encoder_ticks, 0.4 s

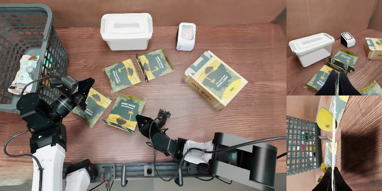R joints 67 94 13 56 28 91, 207 36 82, 74 58 -35, -16 -35 -92, 2. L joints 17 56 31 9 57 12, 306 189 265, 74 -66 -14, -66 -75 2, 0. Camera 60 29 792, 33 -3 -94, -8 -100 0
2810,3119,2196,2684,2363,3087,2,2238,2683,2402,2149,2697,2182,0

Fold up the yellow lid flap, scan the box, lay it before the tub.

2810,3199,2174,2778,2368,3087,0,2238,2683,2402,2149,2697,2182,0
